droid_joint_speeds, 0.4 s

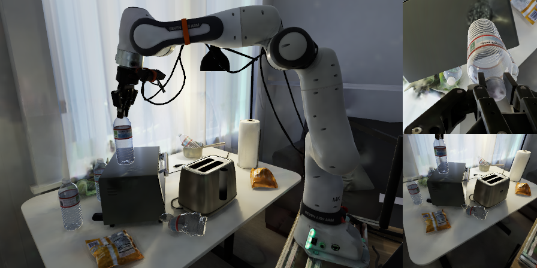R joints 21 13 2 -84 -3 110 5, 640 264 419, 24 8 -97, -34 94 0, 26. Camera -53 797 567, 53 -80 -26, -83 -55 0

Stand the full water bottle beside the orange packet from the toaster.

[0.00, 0.00, 0.00, 0.01, 0.00, 0.00, 0.00, 1.00]
